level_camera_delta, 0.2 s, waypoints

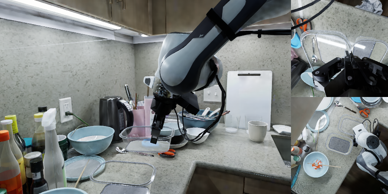R 23 243 620, -21 95 22, -19 18 -96, 4. Camera 407, 0 16 99, 100 2 0

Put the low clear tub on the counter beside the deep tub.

R510532536500500500496
